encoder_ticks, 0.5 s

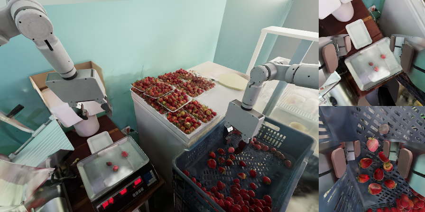R joints 9 75 -38 -45 120 75 84, 589 -399 163, -1 -6 -100, -89 -45 4, 65. L joints -19 65 -6 -78 95 -96 118, 603 301 392, 37 5 -93, 14 -99 0, 102. Torso joints 362. Base. Camera 60 0 874, 78 1 -62, 1 -100 -1
2153,2901,1618,1538,3408,2897,3003,65,1829,2784,1979,1160,3126,952,3393,102,362,0,0,2048

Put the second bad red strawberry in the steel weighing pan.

2137,2903,1617,1553,3407,2895,2996,53,1829,2784,1979,1160,3126,952,3393,102,362,0,0,2048
